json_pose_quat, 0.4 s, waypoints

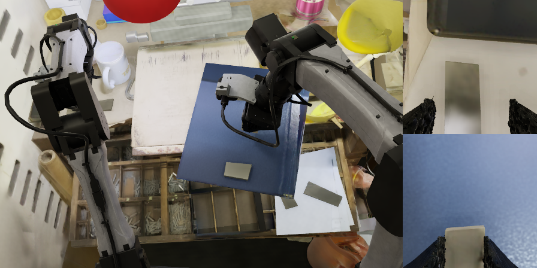R 306 6 163, 4 34 -94, 99 -15 -2, 31. L 447 464 43, -5 40 -92, 99 15 1, 56. Camera -111 24 816, 51 11 -86, 7 -99 -8
{"right": {"position": [0.306, 0.006, 0.163], "rotation": [0.120, -0.749, -0.640, -0.127], "gripper": 0.031}, "left": {"position": [0.447, 0.464, 0.043], "rotation": [0.153, -0.639, -0.741, -0.138], "gripper": 0.056}}

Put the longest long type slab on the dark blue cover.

{"right": {"position": [0.316, 0.008, 0.147], "rotation": [0.113, -0.752, -0.637, -0.122], "gripper": 0.000}, "left": {"position": [0.442, 0.465, 0.039], "rotation": [0.165, -0.633, -0.745, -0.130]}}
